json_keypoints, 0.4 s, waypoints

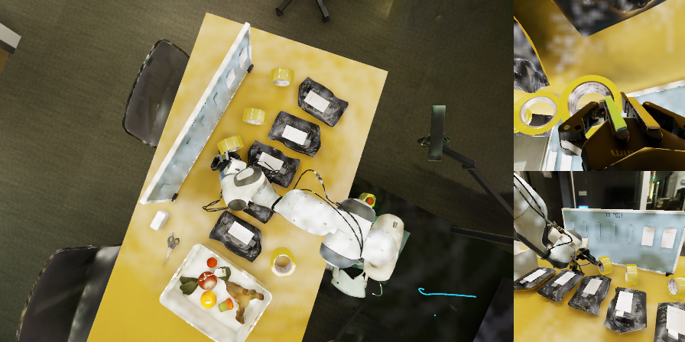R 746 -52 51, 52 -48 -71, 67 74 0, 23. Camera 529 31 1432, 3 -6 -100, -89 -46 0
{"arm": {"points": [683.4, 5.1, 135.7, 731.4, -67.8, 50.6, 760.2, -36.2, 50.5]}}

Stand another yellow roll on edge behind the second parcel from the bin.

{"arm": {"points": [683.4, 4.5, 135.5, 723.2, -76.5, 49.8, 767.7, -27.7, 49.8]}}
